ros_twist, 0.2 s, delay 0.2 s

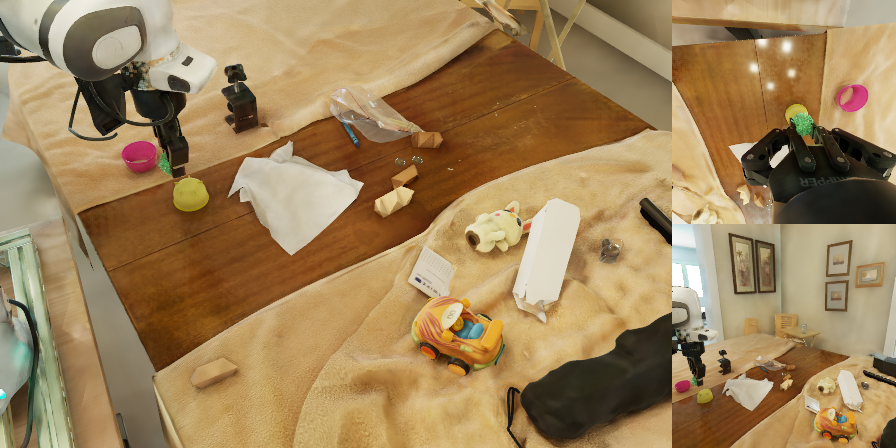R 329 188 89, 0 1 -100, -4 100 1, 27. Camera 223 -638 777, 30 63 -72, 90 -43 0

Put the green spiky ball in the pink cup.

twist: {linear: {x: -0.035, y: 0.103, z: -0.003}, angular: {x: 0.00, y: -0.01, z: 0.03}}
gripper: {position: 0.000}
